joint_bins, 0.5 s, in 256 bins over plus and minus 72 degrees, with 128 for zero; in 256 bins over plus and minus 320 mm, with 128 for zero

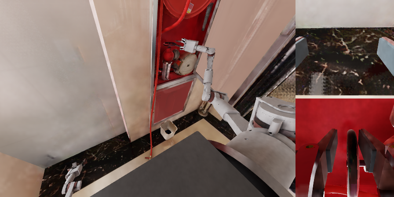R joints 159 -51 -69 -46 64 61 35, 854 -733 1260, 99 17 0, 0 1 -100, 27. L joints -92 -98 85 -50 29 5 -19, 641 405 416, 73 2 -68, 0 -100 -2, 78. Torso joints 490. Base. Head -29 41. Camera 102 -27 1452, 66 -35 -66, -47 -88 0

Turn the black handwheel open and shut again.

111 119 123 86 81 110 182 96 128 128 128 128 128 128 128 255 128 128 128 128 128 128
